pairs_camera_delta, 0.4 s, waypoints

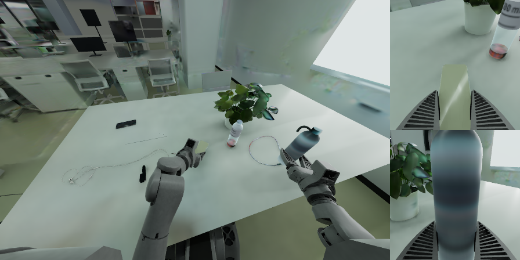R 485 116 551, 31 -47 83, 95 23 -22, 69. L 24 127 652, 33 -1 94, 89 33 -31, 58. Base. Camera 629, 0 -70 -71

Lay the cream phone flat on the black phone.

R: position x=-144 y=+0 z=+1 rotation rx=+0.0 ry=-9.7 rz=-9.8 grip=-41 | L: position x=-137 y=-37 z=+33 rotation rx=+0.0 ry=-9.1 rz=-9.7 grip=-41 | base forward=+0 left=+0 turn_left=+0.0
